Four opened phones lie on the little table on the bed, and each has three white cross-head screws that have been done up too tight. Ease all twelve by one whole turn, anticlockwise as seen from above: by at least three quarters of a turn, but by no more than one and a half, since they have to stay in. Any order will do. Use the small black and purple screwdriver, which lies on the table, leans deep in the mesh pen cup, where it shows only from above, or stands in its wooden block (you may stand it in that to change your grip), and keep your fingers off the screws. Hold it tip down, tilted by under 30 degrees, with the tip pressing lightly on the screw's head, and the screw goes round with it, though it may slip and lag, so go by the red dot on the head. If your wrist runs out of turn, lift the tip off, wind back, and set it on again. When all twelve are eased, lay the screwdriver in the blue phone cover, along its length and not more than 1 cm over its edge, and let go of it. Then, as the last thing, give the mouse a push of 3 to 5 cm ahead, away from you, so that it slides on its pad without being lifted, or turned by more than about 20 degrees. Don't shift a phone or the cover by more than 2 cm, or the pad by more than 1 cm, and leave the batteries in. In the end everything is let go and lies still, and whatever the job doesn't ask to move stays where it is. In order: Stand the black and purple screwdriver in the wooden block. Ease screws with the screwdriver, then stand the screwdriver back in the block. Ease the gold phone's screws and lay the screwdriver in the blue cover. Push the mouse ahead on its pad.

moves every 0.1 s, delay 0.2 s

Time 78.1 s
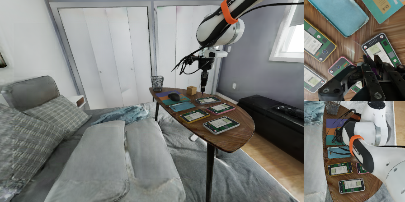C525 R570565408500600499547501588018e609459301

R497511505501532501490e498502506
R497510507502524501490e498502506
R496508508502515501490e498502506
R496507509503509500490
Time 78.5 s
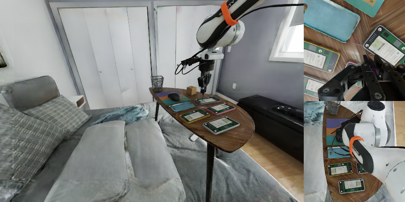C525 R571567406500600498573501569018e609459301

R496506510503506501490
R496506510503504501490
R496506509502503500490
R496506508
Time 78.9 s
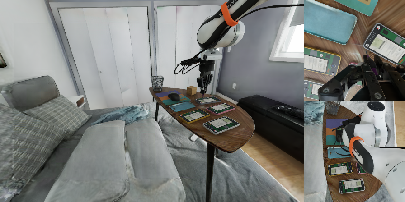C525 R571567407500600499577501564018e608459302

R497505506
R499502505
R500500504
R501498503
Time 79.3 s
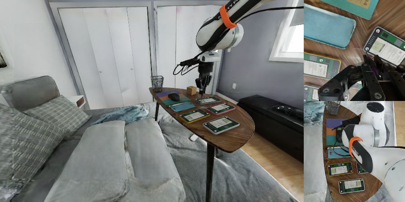C525 R569569408499600500578501563018e608460303

R501498503
R501498502
hold
hold
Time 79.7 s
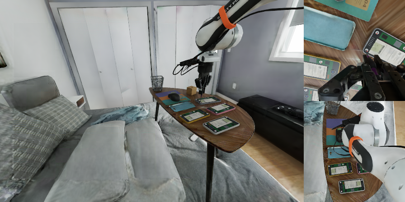C525 R569569409499600500578500562018e608460303

R501500498
R501500498
R501500498
R501500498
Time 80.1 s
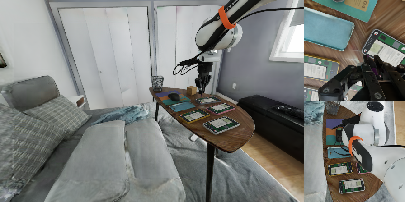C525 R569569409500600500578500563018e608460303

R501500498
R501500498
R501500498
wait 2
R500501499e500500499
R500503499e500500500
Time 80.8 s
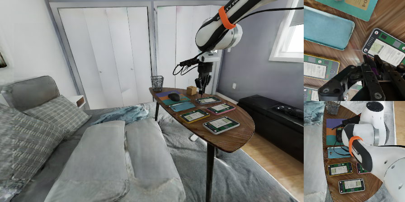C525 R570569409500600500578500563018e608460303

R500505498e500500501
R500505498e500500501
R500504498
R500504499
R500504499
R500504499
R500504499
R500504499
R500504499
R500504499
R500504499e500500501
R500504499500499500490e500500501
R500504499500498500490e500500501
R500504499500496500490e500500501
R500504499500494500490e500500501
R501504499499491501490e500500501
R501504499499489501490e500500501
R501504499499487501490e500500501
R501504499499486501490e500500501
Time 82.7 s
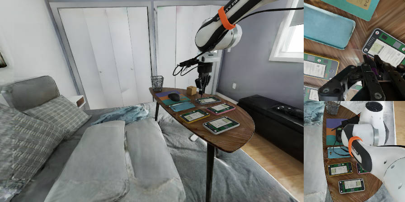C525 R570569409501600500574500567018e608460303

R501504499499484501490e500500501
R501503499499483501490e500500501
R501503499499482501490e500500501
R501503499499480501490e500500501
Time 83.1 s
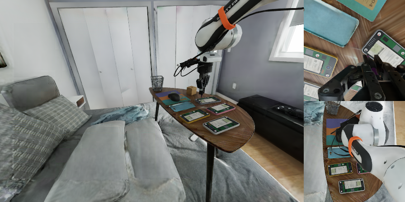C525 R570569408501600500565500576018e608460303

R500503499499479501490e500500501
R500503499499478501490e500500501
R501503499499476501490e500500501
R501503499499475501490e500500501
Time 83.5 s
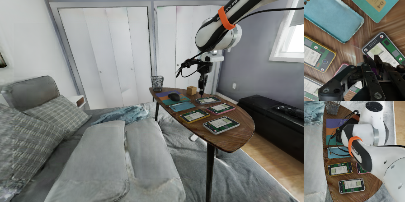C525 R570569408501600500550500587018e608460303

R500503499499474501490e500500501
R500503499499473501490e500500501
R500503499499472501490e500500501
R500503499499471501490e500500501
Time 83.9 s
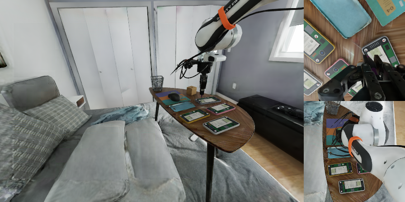C525 R569569408501600499528500596018e608460303

R501503499499470501490e500500501
R501503499499469501490e500500501
R501503498499468501490e500500501
R501503499499467501490e500500501
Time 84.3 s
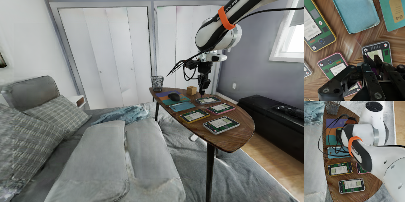C525 R569569408501600499500501600018e608460303

R501503499499466501490e500500501
R501503499499465501490e500500501
R501503499499465501490e500500501
R501503499499464501490e500500501
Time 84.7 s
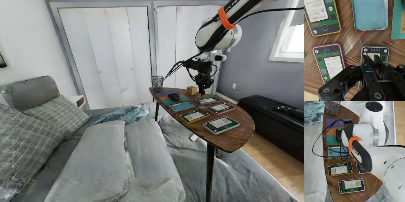C525 R570569408501600499468501595018e608460303

R501503499499464501490e500500501
R501503499499463501490e500500501
R501503499499462501490e500500501
R501503499499462501490e500500501
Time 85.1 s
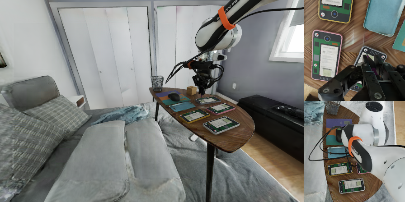C525 R570569408501600499437502578018e608460303

R501503499499462501490e500500501
R501503499499461501490e500500501
R501503499499461501490e500500501
R501503499499460501490e500500501
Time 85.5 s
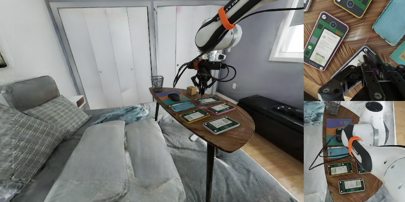C525 R570569408501600499413502550018e608460303

R501503499499460501490e500500501
R501503499499459501490e500500501
R501503499499459501490e500500501
R501503499499459501490e500500501
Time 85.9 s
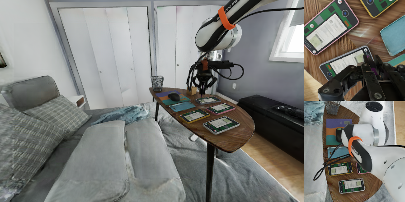C525 R570569408502600499401502513018e608460303

R501503499499459501490e500500501
R501503499499459501490e500500501
R501502499499459501490e500500501
R501502499499459501490e500500501
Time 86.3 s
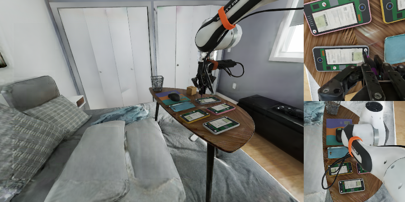C525 R570569408502600499404501474018e608460303

R501502500499459501490e500500501
R501502500499460501490e500500501
R501502500499460501490e500500501
R500502500499460501490e500500501
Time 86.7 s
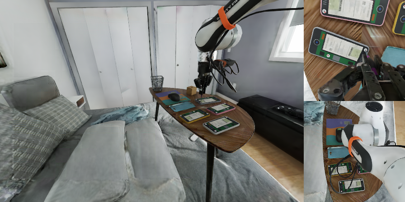C525 R570569408502600499421501438018e608460303

R500502500499460501490e500500501
R500502500499460501490e500500501
R500502500499460501490e500500501
R500502500499460501490e500500501
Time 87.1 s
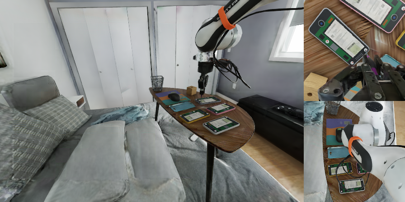C525 R570569408502600499451501413018e608460303

R500502500499461501490e500500501
R500502500499461501490e500500501
R500502500499462501490e500500501
R500502500499462501490e500500501
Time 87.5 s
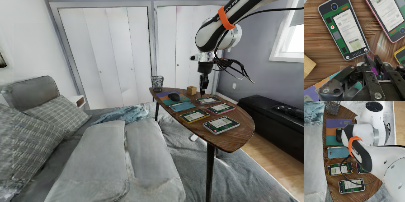C525 R570569408502600500487500401018e608460303

R500502500499463501490e500500501
R500502500499464501490e500500501
R500502500499464501490e500500501
R500502500499465501490e500500501
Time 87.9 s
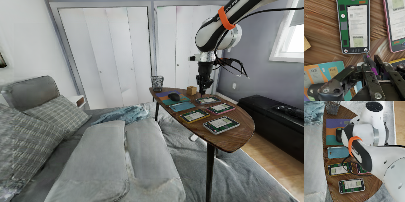C525 R570569408502600500523500403018e608460303

R500502500499465501490e500500501
R500502500499466501490e500500501
R500502500499467501490e500500501
R500502500499468501490e500500501
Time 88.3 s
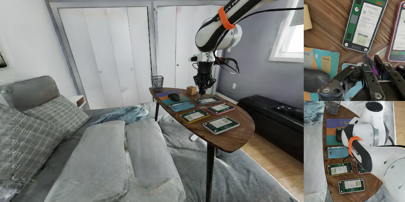C525 R570569409502600500554499416018e608460303

R500502500499469501490e500500501
R499502500499470501490e500500501
R499502500499471501490e500500501
R499502500499472501490e500500501
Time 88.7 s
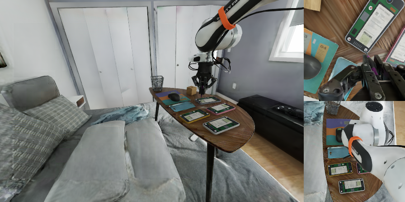C525 R570569409502600500576499435018e608460303

R499502500499473501490e500500501
R499502500499474501490e500500501
R499502500499475501490e500500501
R499502500499477501490e500500501
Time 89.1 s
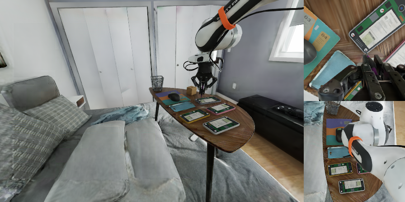C525 R570569409501600500590499457018e608460303

R499502500499478501490e500500501
R499502500499479501490e500500501
R499502500499480501490e500500501
R499502500499481501490e500500501
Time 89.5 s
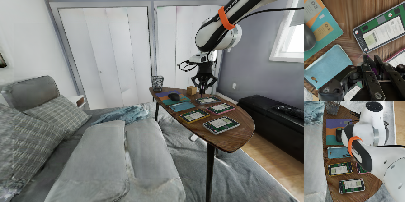C525 R570569409501600500597499476018e608460303

R499502500499483501490e500500501
R499502500499485501490e500500501
R499502500499486501490e500500501
R499502500499488501490e500500501
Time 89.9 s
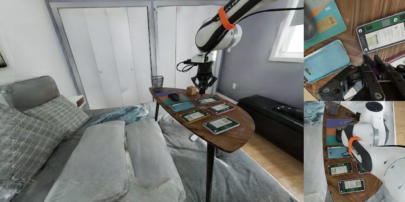C525 R570569409501600500600499492018e608460303

R499502500499489501490e500500501
R500502500499491501490e500500501
R500502500499492501490e500500501
R500502500499494501490e500500501
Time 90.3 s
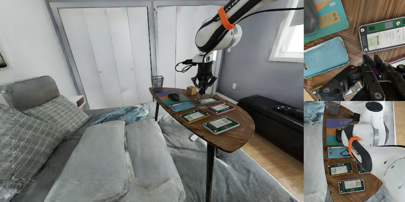C525 R570569409501600500600499501018e608460303

R500502500499496501490e500500501
R500502500499497501490
R500502500499497501490
hold
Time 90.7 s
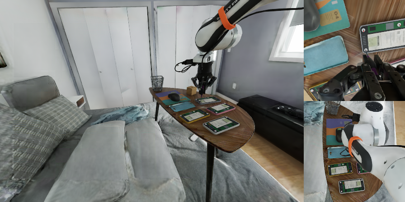C525 R570569409501600500600499505018e608460303

hold
hold
hold
hold
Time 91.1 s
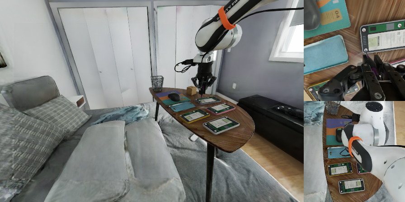C525 R570569409501600500600499506018e608460303

hold
R500490500
R500478500
R500473500
R499468501
R502471503500525502490
R505476505501549502490
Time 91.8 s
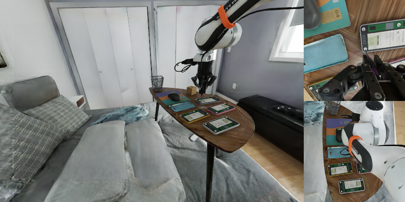C525 R570567409501600499600499507018e608460303

R508481506501567502490
R506484504501554501490
R506485505501559502490
R505485506501564502490
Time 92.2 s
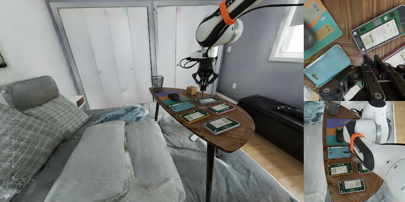C525 R572565410501600500591499459018e608460303

R504486506501553502490
R504486507501558502490
R504487509501564502490
R503487508501553502490
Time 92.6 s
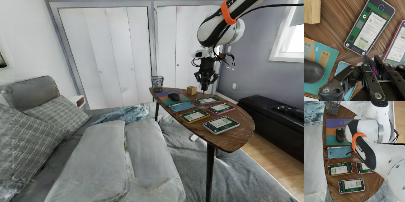C525 R574564411502600500556499417018e609460303

R504488510501558502490
R504489511501564502490
R503489510501552502490
R503489511501558502490
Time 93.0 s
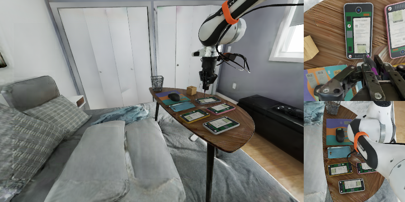C525 R577564412502600500500500400018e609460303

R504489512501563502490
R503489511501553502490
R504490512501559502490
R504490513501564502490
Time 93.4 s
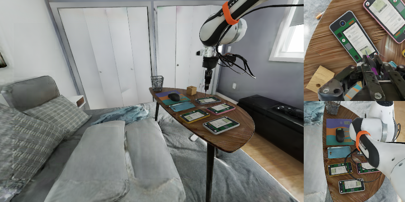C525 R579564414502600500447501415018e609460304

R503490512501553502490
R504490512501558502490
R504490513501563502490
R503490511501552502490
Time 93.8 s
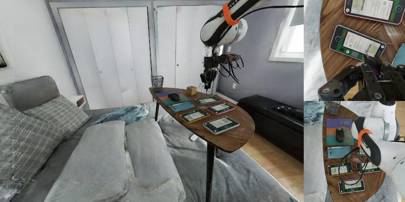C525 R581564415502600500410501456018e609460306

R504490512501558502490
R504490512501564502490
R503490511501553502490
R504490512501558502490
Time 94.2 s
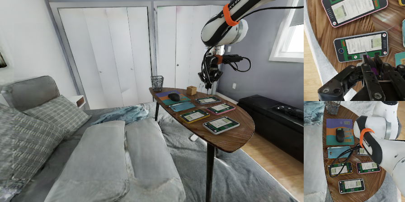C525 R582564417502600500401502513018e609461307

R504491512501564501490
R503491511501552501490
R504491512501558501490
R505491512501564501490
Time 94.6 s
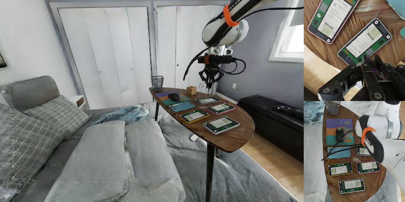C525 R584565419501600500424501565018e610461308

R504490511501553501490
R505491511501558501490
R505491511501564501490
R503491510500552501490
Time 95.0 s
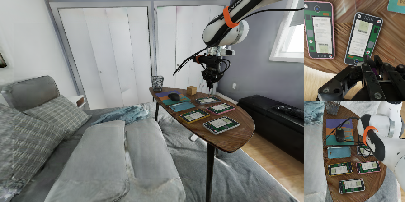C525 R586565421501600500469500595018e610462309

R503491511500558502490
R501490509500541502490
R499490507500528502490
R496489504500514502490
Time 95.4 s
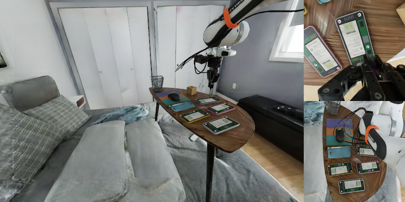C525 R589565423501600500523499597018e610462310

R495489503500508502490
R495489503500505502490
R495489503500504502490
R496490502
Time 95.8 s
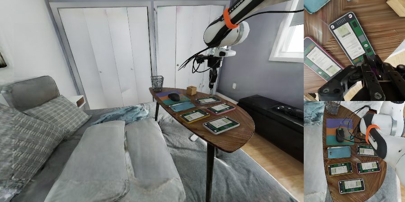C525 R589565423501600501533499595018e610462310

R498493501
R499496500
hold
hold
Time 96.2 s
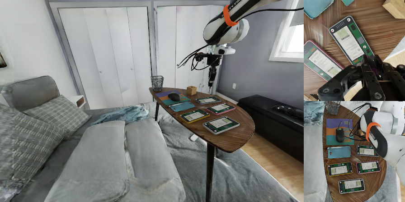C525 R588563424499600501535500594018e610462310

hold
hold
R500501499500502500490e500500500
R500503499500508500490e500500501
R500506500500516500490e500501502
